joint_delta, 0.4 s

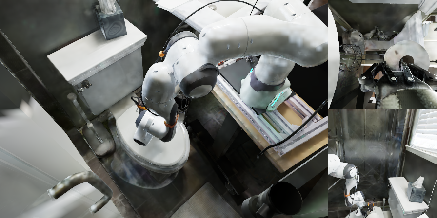R joints -15 87 -5 -83 -52 91 -99, 240 -331 225, -80 -61 -3, -3 -1 100, 42. Camera 601 274 1161, -26 -46 -85, -87 48 0

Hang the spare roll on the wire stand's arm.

R488508488477492518511462
